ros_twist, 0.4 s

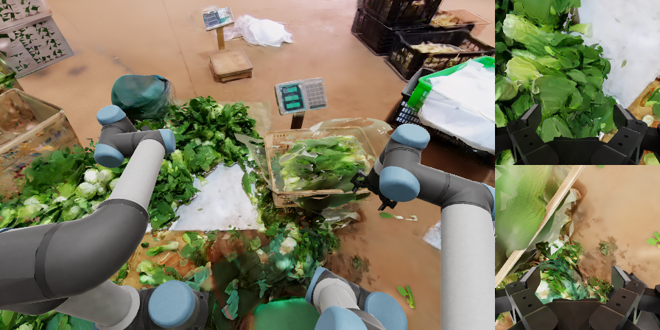R 325 -308 308, -1 -1 -100, -69 -72 2, 85. L 473 497 259, 9 -13 -99, -71 -70 2, 85. Camera -110 67 987, 64 4 -77, 6 -100 -1

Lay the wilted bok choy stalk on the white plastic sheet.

right_twist: {linear: {x: 0.000, y: 0.000, z: 0.000}, angular: {x: 0.00, y: 0.00, z: 0.00}}
right_gripper: {position: 0.085}
left_twist: {linear: {x: 0.012, y: 0.142, z: -0.052}, angular: {x: 0.00, y: -0.09, z: -0.03}}
left_gripper: {position: 0.085}
